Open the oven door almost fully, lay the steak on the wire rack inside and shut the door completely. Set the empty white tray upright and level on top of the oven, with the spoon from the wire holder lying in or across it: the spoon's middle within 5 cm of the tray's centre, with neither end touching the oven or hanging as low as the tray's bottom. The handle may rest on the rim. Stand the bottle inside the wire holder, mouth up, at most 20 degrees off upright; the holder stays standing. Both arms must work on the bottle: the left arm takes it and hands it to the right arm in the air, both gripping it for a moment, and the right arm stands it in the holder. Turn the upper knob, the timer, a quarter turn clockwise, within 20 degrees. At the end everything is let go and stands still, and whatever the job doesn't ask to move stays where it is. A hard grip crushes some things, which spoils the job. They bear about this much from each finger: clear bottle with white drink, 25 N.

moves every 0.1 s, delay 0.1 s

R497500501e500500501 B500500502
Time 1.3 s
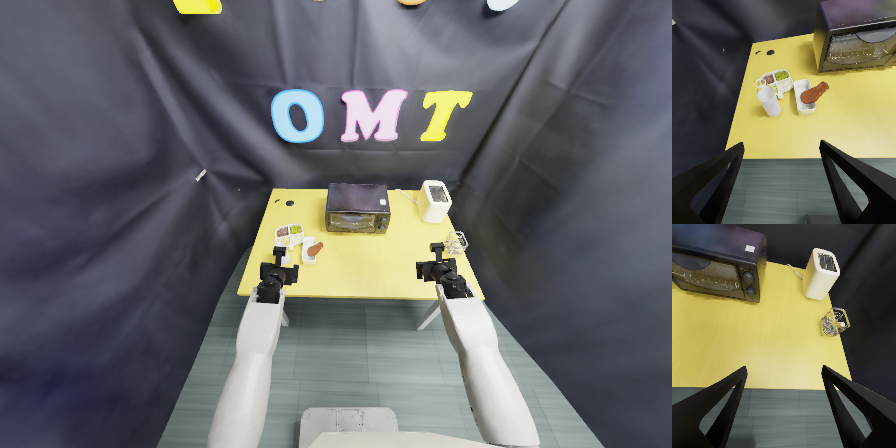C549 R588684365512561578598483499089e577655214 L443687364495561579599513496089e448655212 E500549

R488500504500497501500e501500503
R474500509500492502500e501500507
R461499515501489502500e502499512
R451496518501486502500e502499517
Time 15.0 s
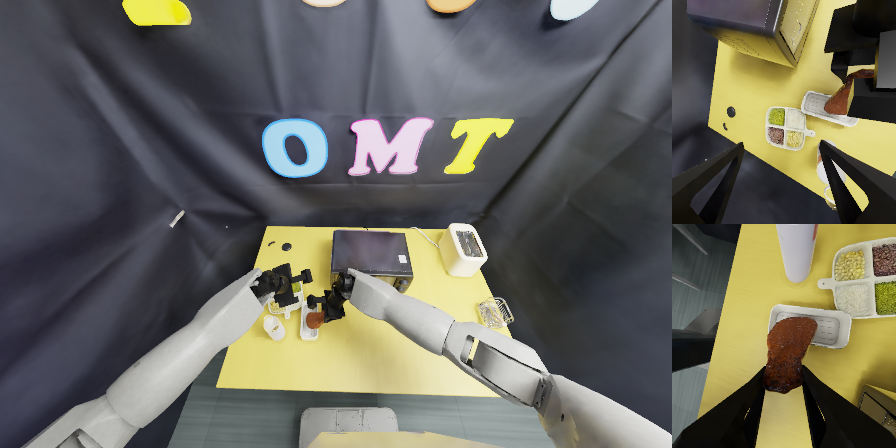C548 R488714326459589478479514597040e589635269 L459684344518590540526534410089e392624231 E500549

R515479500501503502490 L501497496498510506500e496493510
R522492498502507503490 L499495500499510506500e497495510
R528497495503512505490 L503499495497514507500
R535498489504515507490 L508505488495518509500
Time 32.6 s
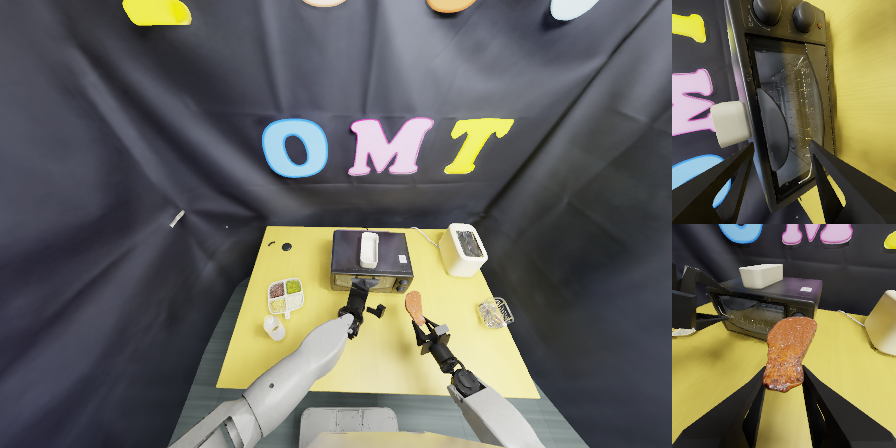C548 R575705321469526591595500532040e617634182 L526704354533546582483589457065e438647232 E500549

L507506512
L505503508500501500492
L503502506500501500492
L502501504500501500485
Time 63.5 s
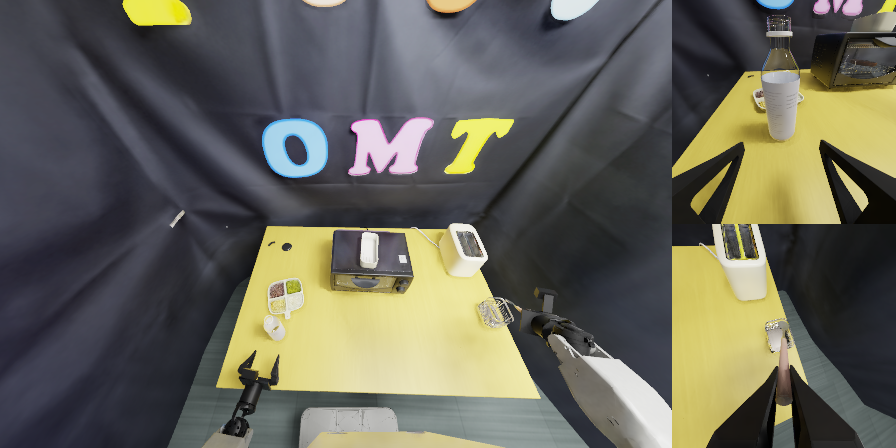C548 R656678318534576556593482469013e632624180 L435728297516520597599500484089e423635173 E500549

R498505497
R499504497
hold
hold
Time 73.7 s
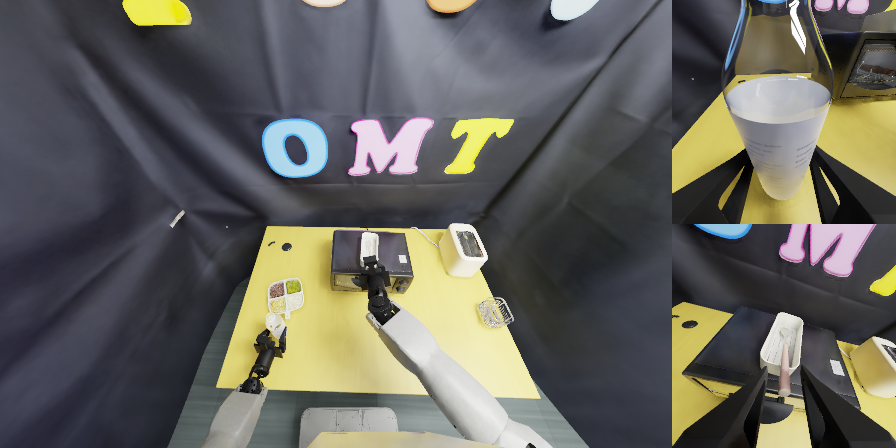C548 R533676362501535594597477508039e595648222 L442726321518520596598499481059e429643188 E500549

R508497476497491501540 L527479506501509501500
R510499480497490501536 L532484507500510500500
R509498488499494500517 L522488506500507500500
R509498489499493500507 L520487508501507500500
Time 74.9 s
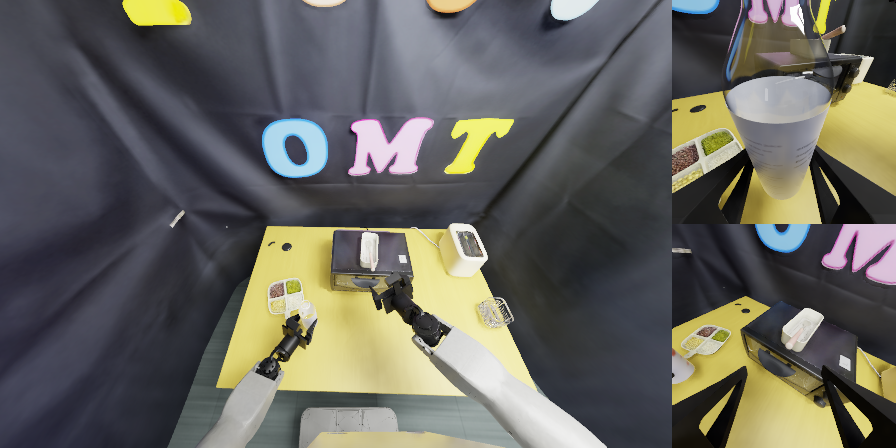C548 R541672342462540583586483548089e628634213 L477710327552520583585499448059e426642191 E500549

R506499486498489503500 L526491507501508500500
R509499483497487502500 L535491506501510501500
R512500490499493500500 L522491507501507501500
R511499491499493500500e515487497 L523491507501506500500
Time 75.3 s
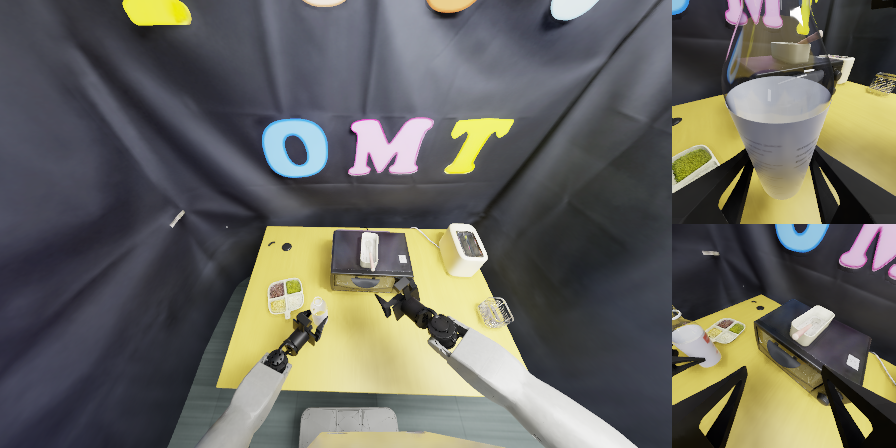C548 R543672337449540576579487559089e636628212 L486708328559521578580500440059e426643195 E500549

R506498486498490502500 L530492505500508500500
R508499483498488503500 L538492505500511500500
R510500490499493501500 L526492506501507499500
R511500493499493500500 L522492508501506500500
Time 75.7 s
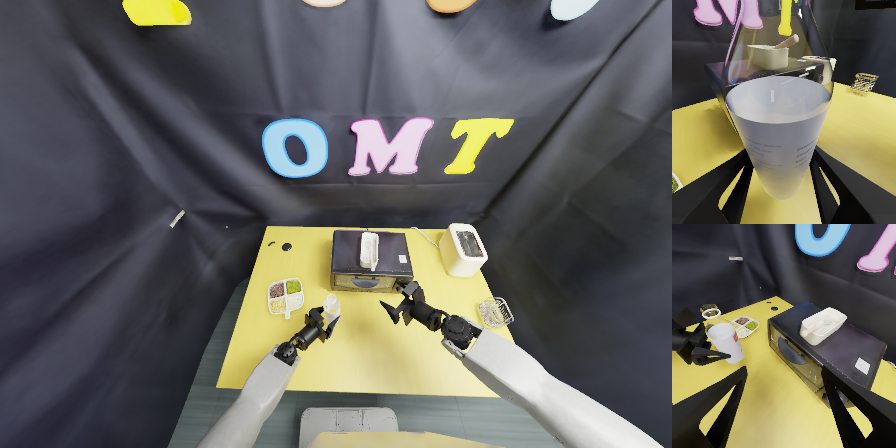C548 R544670332438539568570491570089e643623212 L498705329568520570572499431059e428645200 E500549

R507500489498490502500 L528494506501508500500
R508500486497488502500 L536495504500510500500
R510501493499493500500 L525492507501506500500
R506503497499492501500 L524491508501506500500
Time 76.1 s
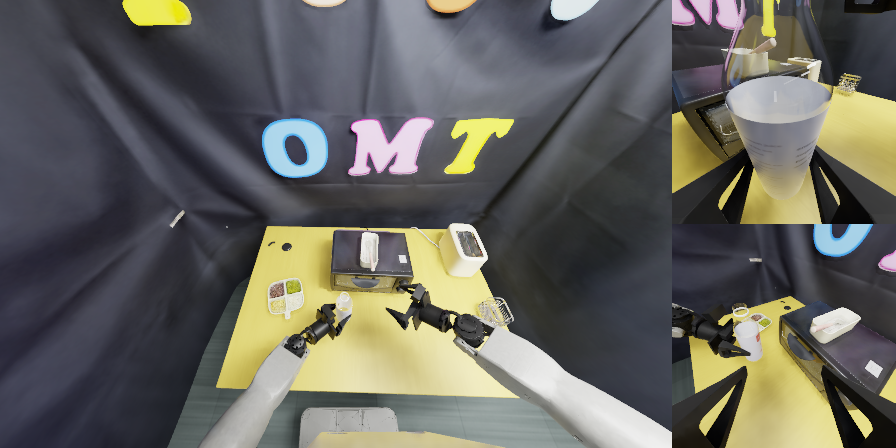C548 R548671327428540556559494580089e648617213 L511703331576520562564500423059e431646207 E500549

R501506497498490502500 L528493505500508500500
R501506499498491502500 L530494505500509500500
R502503502499493502500 L526492507501507500500
R500503503500494502500 L520493507501505500500
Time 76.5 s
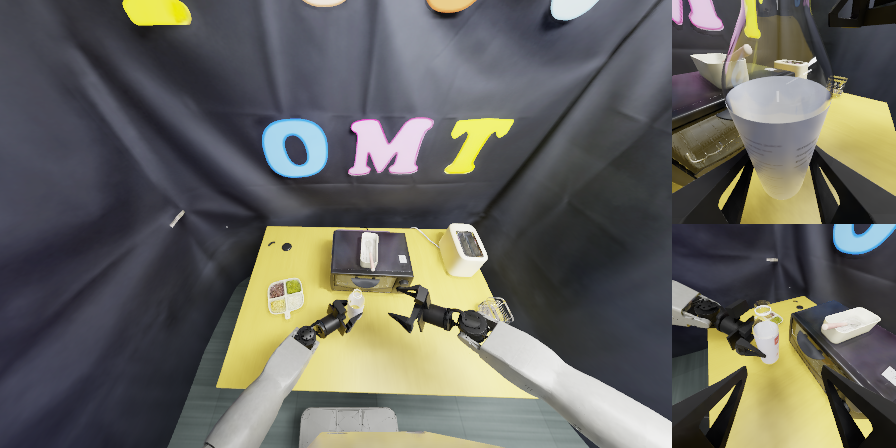C548 R547673325420539546549498587089e649616216 L520702332581520555556499417059e433647211 E500549

R499504503500495501500 L515496504500504500500e510503509
R499504503499496501500 L513498502500504500500
R498502503500497501500 L512498502500503500500
R497502502500498501500 L508498503
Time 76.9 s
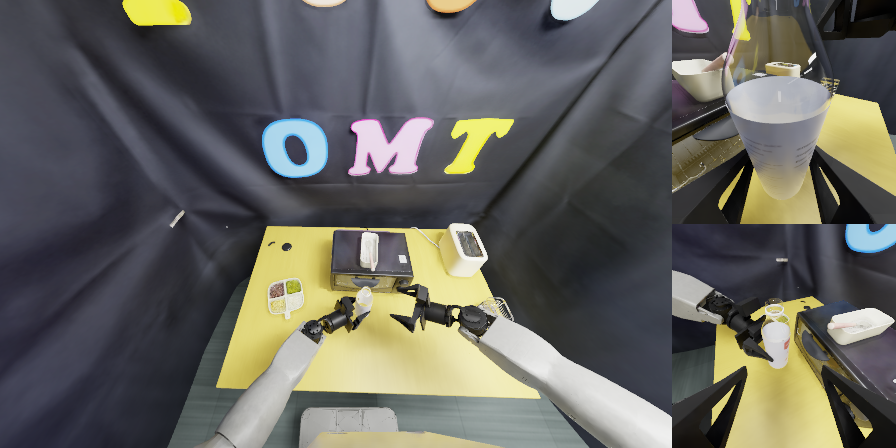C548 R548675325416538539542499591089e649616218 L527701333585520549550500414059e437648215 E500549

R497502501500497501500 L507497504501502500500
R497502501 L508497502500503500500
R498501503500498501500 L508498502
R497501502 L506497503500502500500
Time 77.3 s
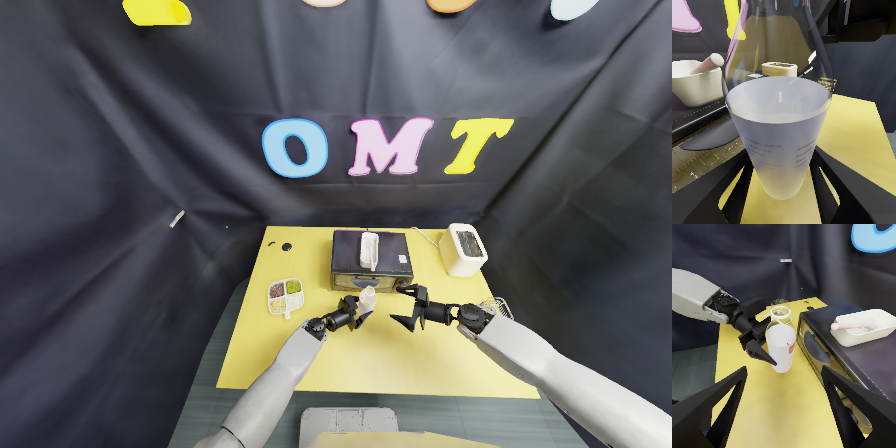C548 R547676325415538536539500592089e648617220 L530700334586520547548500412059e438649217 E500549

R498501502 L504498502
R498500501 L501499501
hold
hold
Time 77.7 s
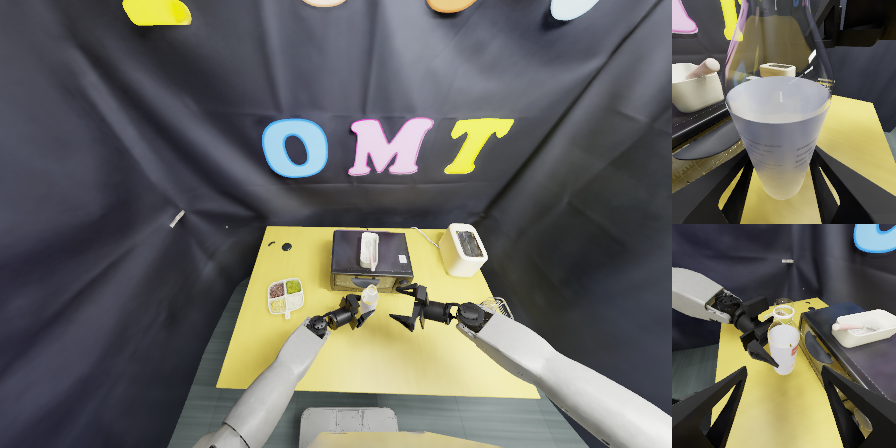C548 R547676325414538535538500592089e648618220 L531700334587520546547500412059e438649218 E500549

hold
hold
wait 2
R492502504
R485505507
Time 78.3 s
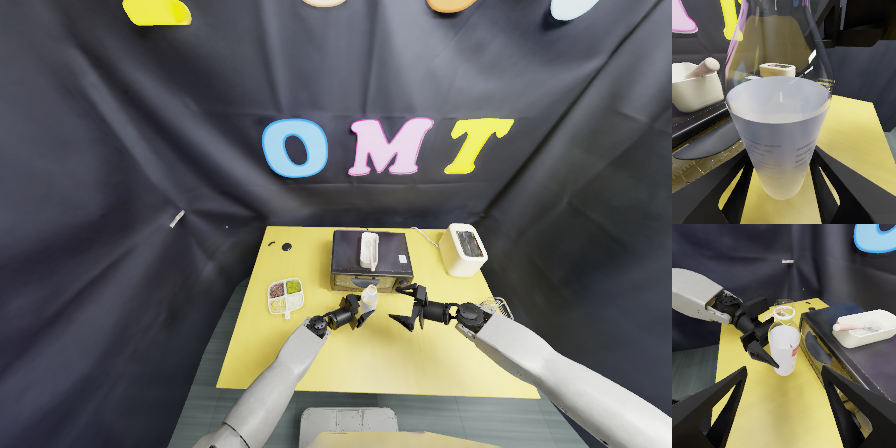C548 R546676326414537535538500592089e647619220 L531700334587520546547500412059e438649218 E500549

R474508510
R470509512
R476507511
R481505510
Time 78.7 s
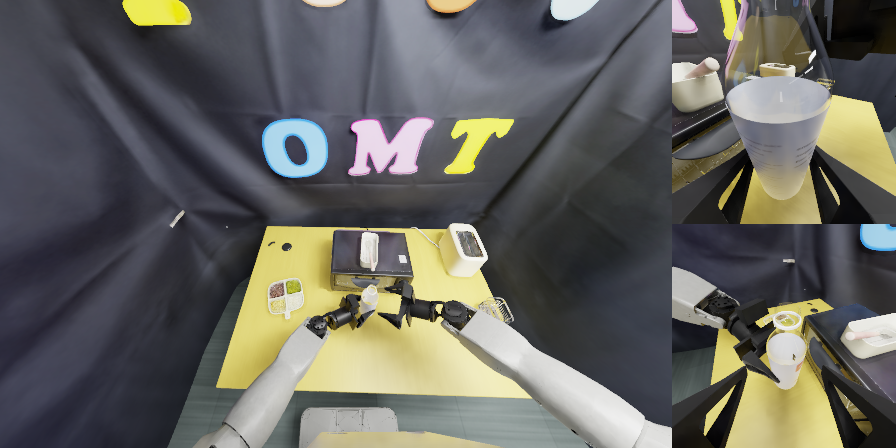C548 R537680328414537535537500593089e641624224 L531700334587520546547500412059e438649218 E500549

R485506509
R487507508
R487505506
R490504504
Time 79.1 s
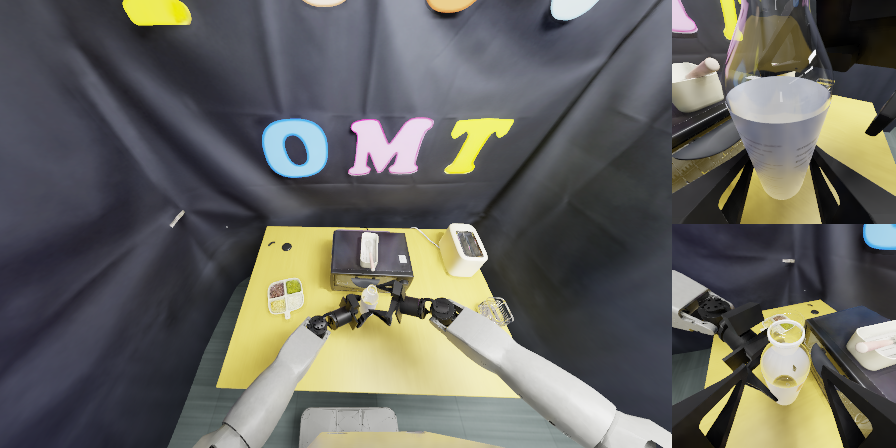C548 R531682331414536535538500593089e636628226 L531700334587520546547500412059e438649218 E500549

R493504504
R495504504
R495503504
R494503504
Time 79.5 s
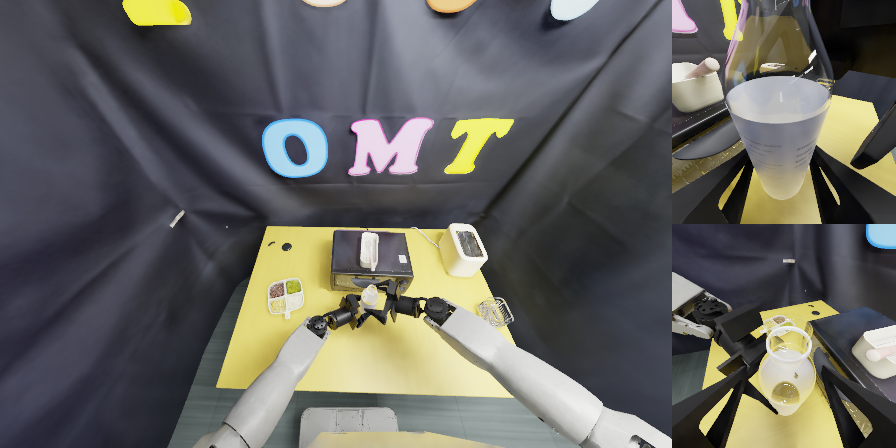C548 R527683332414536535538500593089e633630228 L531700334587520546547500412059e438649218 E500549

R494503503
R497502502499500499495
R500501501499500499495
R501501501500500500493
